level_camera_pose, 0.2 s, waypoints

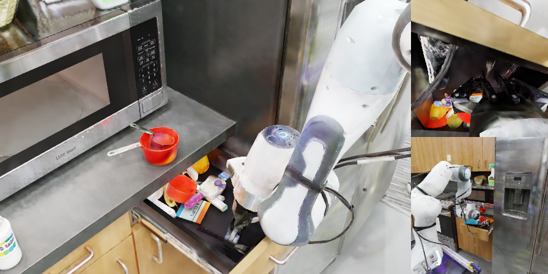R 62 839 667, -21 97 10, -43 0 -90, 34. Camera 720, 0 63 78, 100 0 0
R515710417479597510457500410034

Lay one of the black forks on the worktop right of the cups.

R514712418478597509459500409034
